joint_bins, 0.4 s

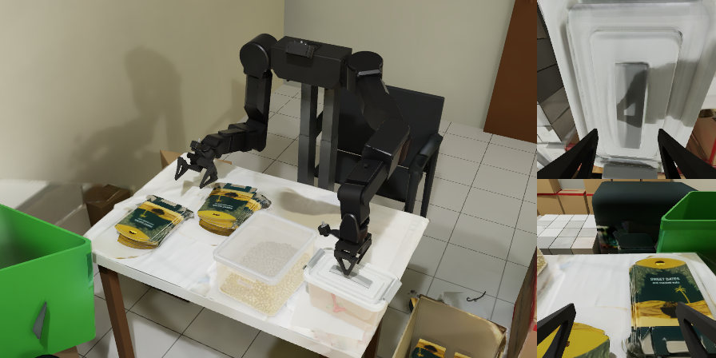R joints 1 6 -2 -113 -5 -1 44, 445 -237 169, 93 -1 -37, -1 -100 1, 99. L joints 80 -33 -82 37 -18 -80 8, 575 402 168, 8 5 -100, -99 9 -8, 59. Camera 1718 748 1263, -73 -39 -56, -47 88 0

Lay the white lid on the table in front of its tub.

128 128 128 128 128 128 128 252 127 134 118 119 123 132 140 154
